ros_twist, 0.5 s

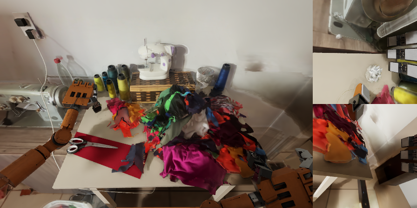R 350 -429 101, 77 1 -64, 31 87 38, 114, tips -129 -30 147, -227 -163 111, -203 -195 108, -175 -220 96. L 723 382 38, 1 7 -100, 67 74 6, 78, tips -131 51 136, -172 141 124, -146 169 127, -119 192 115. Base. Camera 83 0 679, 71 0 -70, 0 -100 -1

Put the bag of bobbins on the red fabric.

right_twist: {linear: {x: 0.000, y: 0.000, z: 0.000}, angular: {x: 0.00, y: 0.00, z: 0.00}}
right_gripper: {position: 0.114}
right_thumb: {thumb_x: 0.000, thumb_y: 0.000, thumb_z: 0.000}
right_index: {index_x: 0.000, index_y: 0.000, index_z: 0.000}
right_middle: {middle_x: 0.000, middle_y: 0.000, middle_z: 0.000}
right_ring: {ring_x: 0.000, ring_y: 0.000, ring_z: 0.000}
left_twist: {linear: {x: 0.028, y: 0.014, z: -0.031}, angular: {x: 0.00, y: 0.00, z: 0.00}}
left_gripper: {position: 0.072}
left_thumb: {thumb_x: 0.000, thumb_y: 0.003, thumb_z: -0.002}
left_index: {index_x: 0.010, index_y: -0.009, index_z: 0.005}
left_middle: {middle_x: 0.010, middle_y: -0.010, middle_z: 0.002}
left_ring: {ring_x: 0.010, ring_y: -0.010, ring_z: 0.002}
cmd_vel: {linear: {x: 0.000, y: 0.000}, angular: {z: 0.000}}
